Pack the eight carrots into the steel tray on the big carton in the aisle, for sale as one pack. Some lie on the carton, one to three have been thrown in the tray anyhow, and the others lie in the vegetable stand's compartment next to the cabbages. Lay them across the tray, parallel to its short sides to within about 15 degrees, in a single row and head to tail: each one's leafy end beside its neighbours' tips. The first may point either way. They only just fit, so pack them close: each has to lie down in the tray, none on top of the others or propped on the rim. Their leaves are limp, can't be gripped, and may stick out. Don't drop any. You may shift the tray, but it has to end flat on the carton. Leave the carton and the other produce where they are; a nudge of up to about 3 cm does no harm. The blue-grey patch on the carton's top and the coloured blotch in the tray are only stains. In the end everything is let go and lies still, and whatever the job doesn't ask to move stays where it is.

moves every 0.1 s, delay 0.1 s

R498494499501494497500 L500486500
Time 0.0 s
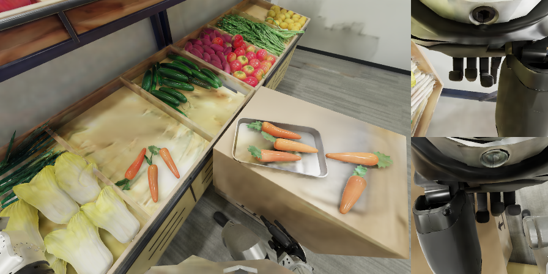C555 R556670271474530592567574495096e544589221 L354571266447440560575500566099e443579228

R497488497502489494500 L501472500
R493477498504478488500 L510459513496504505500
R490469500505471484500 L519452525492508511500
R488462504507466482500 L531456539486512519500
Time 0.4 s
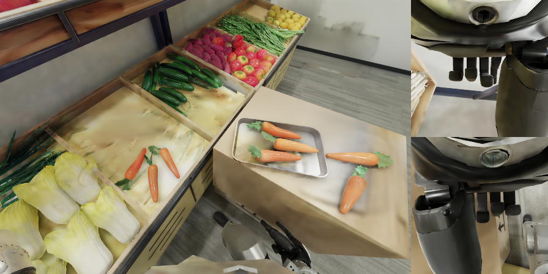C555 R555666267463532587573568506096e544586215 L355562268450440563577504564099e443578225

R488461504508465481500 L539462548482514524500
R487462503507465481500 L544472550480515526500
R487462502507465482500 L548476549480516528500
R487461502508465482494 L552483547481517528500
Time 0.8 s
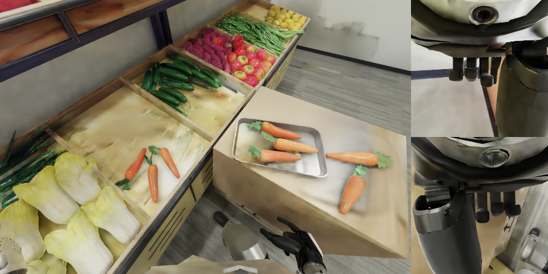C555 R552654266438538569577549541096e548580203 L368550284479446581581537545099e441576222

R488462500508466482494 L554489545482516528500
R488457502509468481493 L561487545483518531492
R489452505510469480495 L567482545485521534492
R500500500500500500500 L500500500500500500500
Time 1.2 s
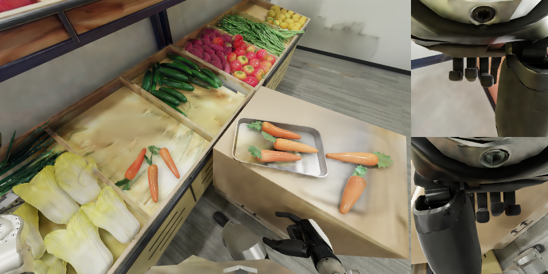C555 R548641264425549544562530573089e554573197 L378554294497462592578556526097e440575220

R500500500500500500500 L500500500500500500500
R502502498 L497475492512501499500
R500489501503495496500 L492477490510499499500
R501494504502499498500 L489492490504497499500
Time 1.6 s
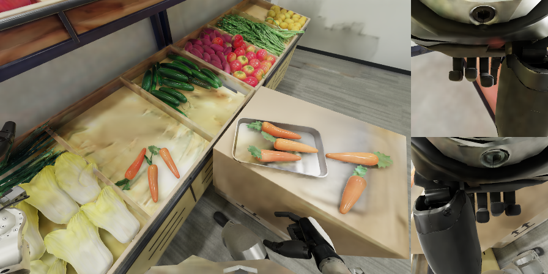C555 R547640263424551541560529575088e555571196 L382553298505466594576563519095e438574221

R502496503 L493492493503498500500
R503496503 L494493494
R503497502 L494494494
R503498501 L493493494
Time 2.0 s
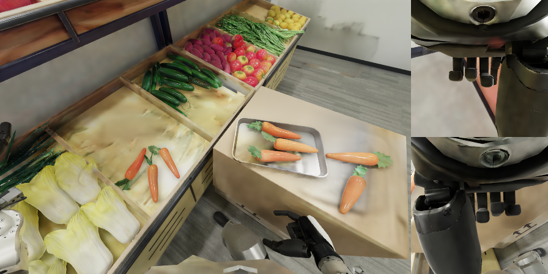C555 R547639264424551541559528576088e555571196 L382552298505465593576562519095e438574221

R503499501 L494494495
L496495497
L499495498
L500495499
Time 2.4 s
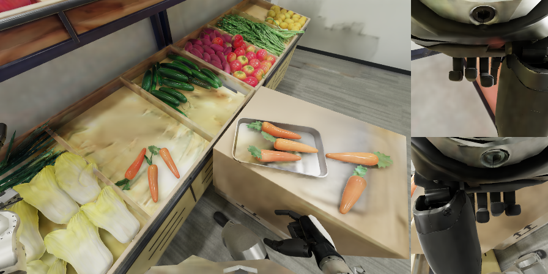C555 R548639264425551541560527576088e555571196 L380552297504464593576561521095e439574220

L500496499
R499488503502496498500 L513500495
R498476507505492495500 L526503491
R495459510509485489500 L543509490499503505500
R493449513513481484500 L555515494496506509500
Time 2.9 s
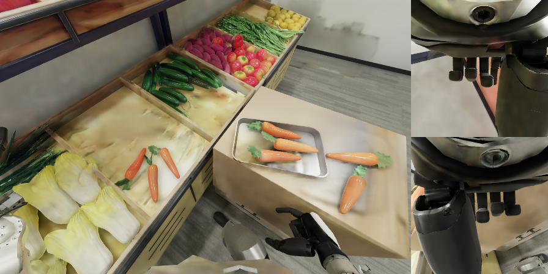C555 R548634265425553538556522580088e556568194 L383553293501463593576560524095e441575217

R493442514515479481500 L548524501490511517500
R493440515517478480500 L538527508486515524500
R496444521515481479495 L525539509481515527500
R497447528514484478495 L523544508480516527500
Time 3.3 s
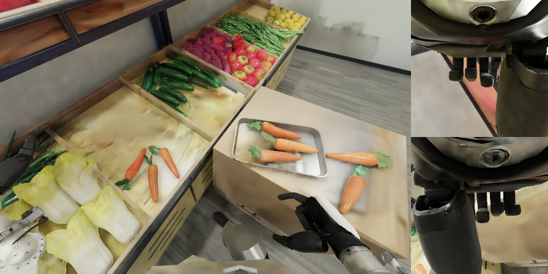C555 R546615269429565529536497593087e560562192 L398556292520472594561578510095e443574213

R503460544508494477494 L521546507480516527500
R508471557504502476500 L519545506480515526500
R514481566500510475494 L518548504479514526493
R518485567499514475500e496561600 L516550503479513526493
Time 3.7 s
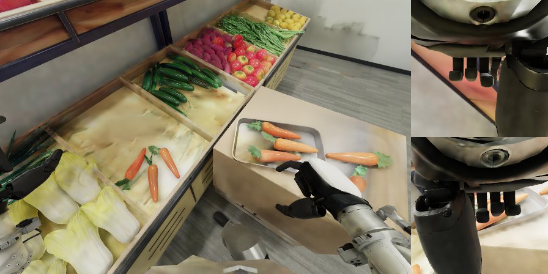C555 R545602286446579530523480595079e564570203 L406566296543502590527595485092e435569218

R518490564498514474500 L516550503479513526494
R518497564497516475500 L515549502480512526500
R517502565496515474500 L515549502480512527500
R517502567497514473500 L515548502480512528500
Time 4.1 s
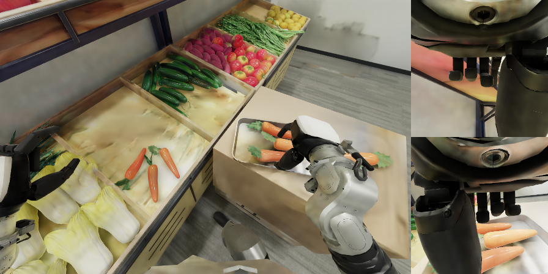C555 R549597311475590535530473591076e561584237 L413578298553535577490593464084e430563226

R516503562498512475500 L515547502480512529493
R515503557498511477500 L515545503481513530493
R512500544500508482500 L515543504482513530495
R510497533501506485500 L514544504483513530500
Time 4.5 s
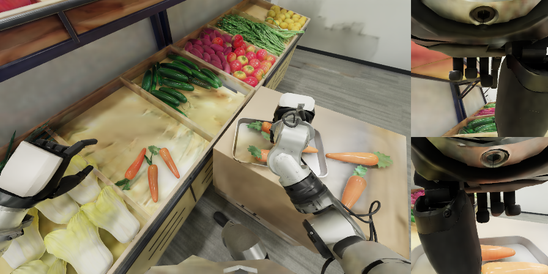C555 R554600332503595532534469589076e552580258 L420591300547567557452574453074e428560228

R506493519502503491500e497486518 L514543505483513530500
R502489512503501495500e503488513 L513543504483512530500
R497489508503499498500 L514542505484512530500
R494489507503498499500 L514541506485513529500
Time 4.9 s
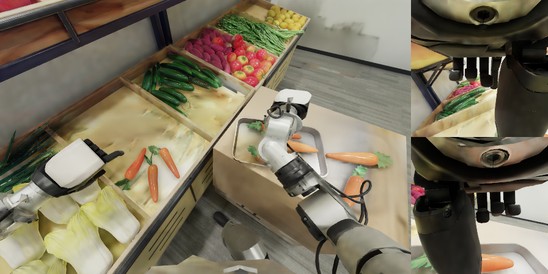C555 R557602337513595530535468588076e550577263 L427605301526590535421541454072e427558230

R497486508504499498500 L514542506484513530500
R498484508504499498500 L513542506484512530500
R498488506503499498500 L511540504485511528500e501497522
R500493504 L511537502486510525500e502498524
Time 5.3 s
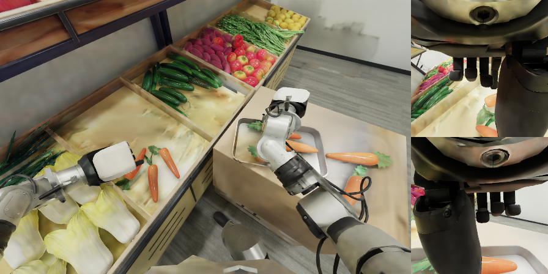C555 R556600338513594531534466588076e550576264 L433617305496599516406502466072e427558235

R500496502 L507531499489507518500
Re505495504 L507525497492504511500
Re505495503 L501516498496501507500
R499502499 L499509499498499503500
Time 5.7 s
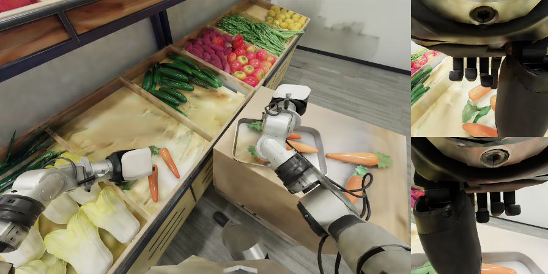C555 R556598339515593533532463587076e550575265 L436625305477597506405479478072e428557241

R498504498 L499504501e500498503
R501502499 L500504502
R501502499 L500503502
L499502503
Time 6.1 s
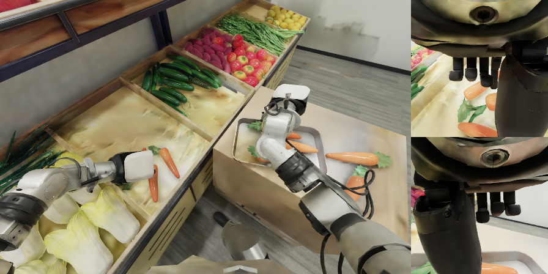C555 R556599339514593533533464588075e551575265 L437627304475597505405477479072e428557242

L499501503
L499501501
hold
hold
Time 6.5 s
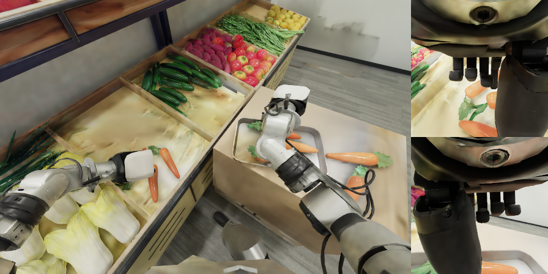C555 R556599339514594533533465588075e551575265 L436627304475597505405477477072e428557242

hold
hold
R502507504501505503505
R504514507503510505505
R505520508503513506500
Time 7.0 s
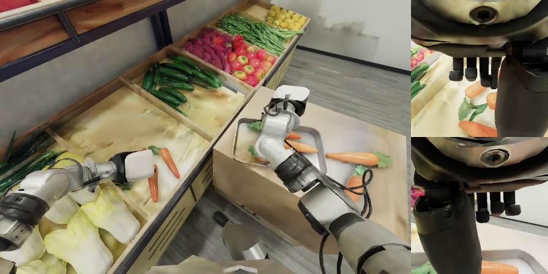C555 R555601339513594533536465586075e549575265 L436627304475597505405477477072e428557242

R508522507502512505500
R505521505501507503500
R504520503501503501500
R501515503
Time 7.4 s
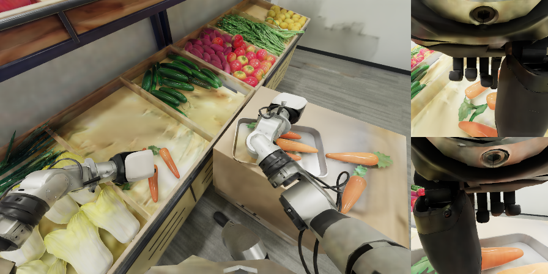C555 R557609341511594533548466580075e542575267 L436627304475597505405477477072e428557242

R498514502
R497512501
R497509501
R497509501500499499466
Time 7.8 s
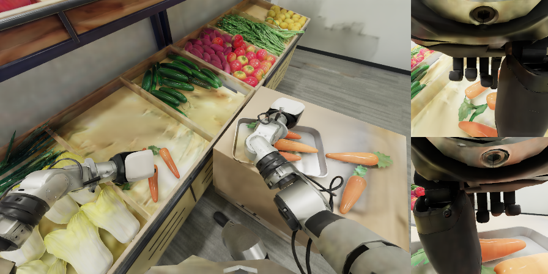C555 R558613341512593534549465580075e540575267 L436627304475597505405477477072e428557242

R496511501500498499466
R496510501500498499488
R496505502
R495502502
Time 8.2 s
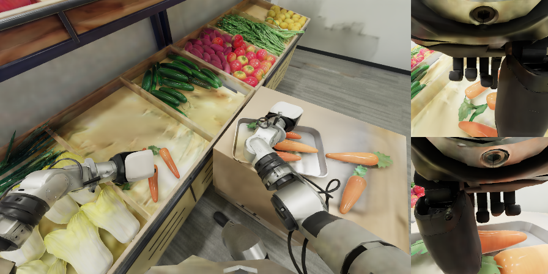C555 R558617341512593534549465580043e539575266 L436627304475597505405477477072e428557242

R495501502
R495501501499498500460
R495501501499498500460
R495499502500498499473
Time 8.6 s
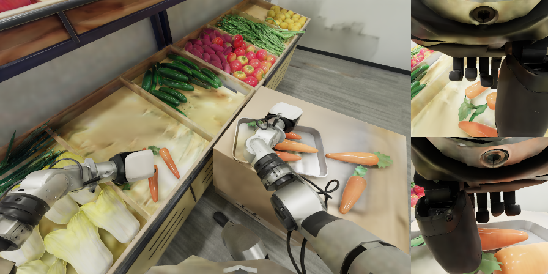C555 R558618341512593534549465580031e538575266 L436627304475597505405477477072e428557242

R495499502500498499473
R496499502500499500473
R496485501
R497471501
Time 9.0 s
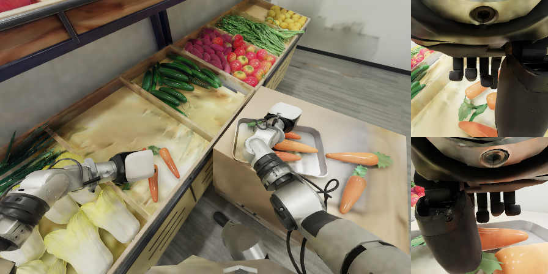C555 R558618341512594533549466580031e539575266 L436627304475597505405477477072e428557242

R495457499501493499490
R492452497501487498490
R484463493501476497490
R477480489499468498490
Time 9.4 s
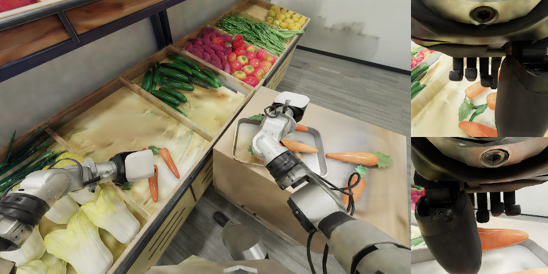C555 R557605340510594533541466585031e548575265 L436627304475597505405477477072e428557242

R471489487498463499490
R472489488498463500490
R473491488498463501490
R478490490499464501490
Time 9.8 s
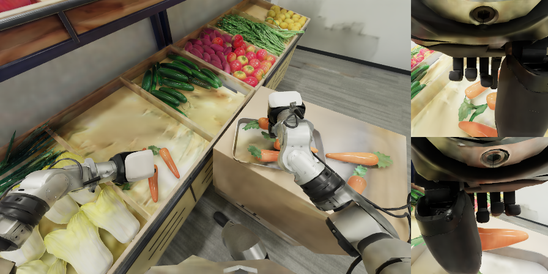C555 R550603334501596529500471596031e562576257 L436627304475597505405477477072e428557242

R476490490499463502490
R477490490499464502490
R478491489498465503490
R477493488498464503490
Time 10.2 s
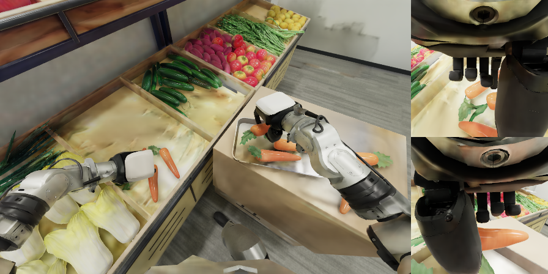C555 R542603329491597522456476587031e572570253 L436627304475597505405477477072e428557242

R481492491498466504490
R481491492499466504490
R483494491498469504490
R484494491498472504490
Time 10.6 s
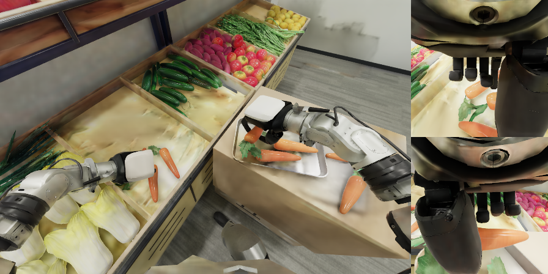C555 R535604325486598512422481560031e575563256 L436627304475597505405477477072e428557242

R490494494498481505490
R493493497499487505490
R496492500500495505490
R496488504501499506490
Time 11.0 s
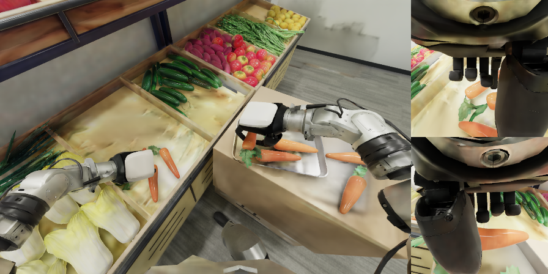C555 R532606321485599503409485539031e572559262 L436627304475597505405477477072e428557242

R497486507503502507490
R497485508503503507490
R496484509503503507490
R497484509503503506490
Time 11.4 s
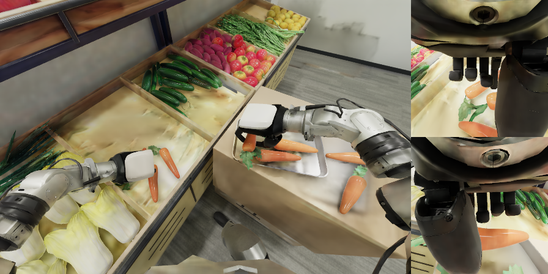C555 R532606320485599503408485537031e572559263 L436627304475597505405477477072e428557242

R497487507502503506490
R498491505502502504490
R499495503
hold
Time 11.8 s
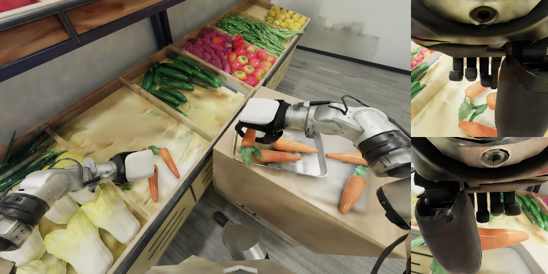C555 R531603322481598505410480539031e572559263 L436627304475597505405477477072e428557242

hold
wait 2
R496508498497502501490
R491516496494503502490
R491523496494503501490
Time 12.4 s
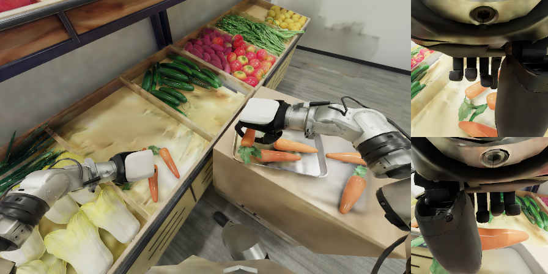C555 R530604322479598504411479541031e572559263 L436627304475597505405477477072e428557242

R495528497496502500490
R499528498
R501525500
R500517500
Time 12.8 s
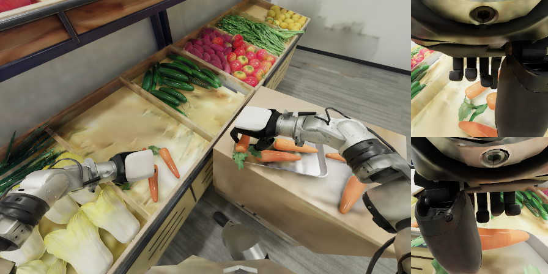C555 R527611321477597501413479544031e570563263 L436627304475597505405477477072e428557242

R499512500
R499508499
R499505498
R500503499499499499514
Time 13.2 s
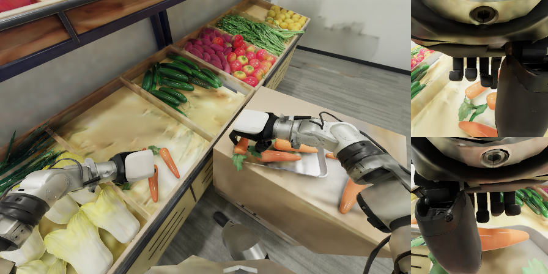C555 R527614322477597501413479544031e568564263 L436627304475597505405477477072e428557242

R500503498499499499514
R501500498499499499528
R501495498500499499521
R501490498500499499511
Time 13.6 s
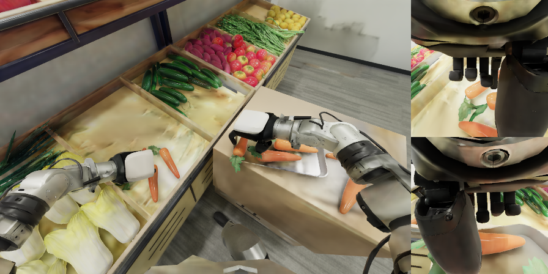C555 R527614321477597500413480544046e569563263 L436627304475597505405477477072e428557242

R499483499500499500505
R504479496500500499500
R508475494501501498500
R526474484505503495500
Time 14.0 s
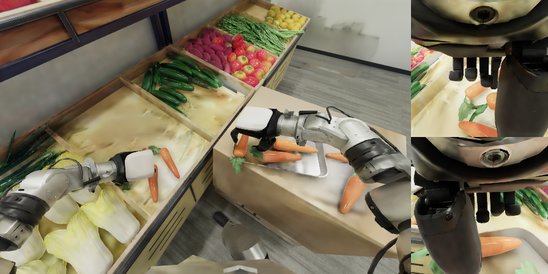C555 R529609320479598500412481544051e572561261 L436627304475597505405477477072e428557242

R545480474508506491500
R561484469511508488507
R557485469513506488507
R558488470514506488510
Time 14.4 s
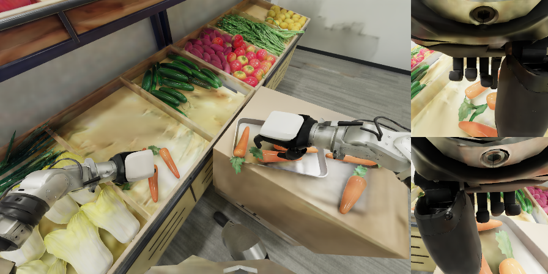C555 R548605309492599507415490551053e582555245 L436627304475597505405477477071e428557242

R561486476517506487509
R563486480519506487511e502473450
R564486482520506486509e496496450
R573479490523507484506
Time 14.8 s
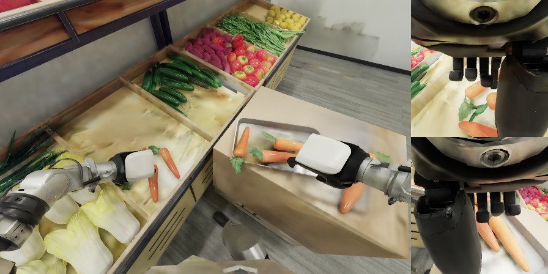C555 R570607293507598517419495558063e586543226 L436627304475597505405477477071e428557242

R579489480518508481500
R575496477514508482500
R569504472509508484500
R553506476505505487500
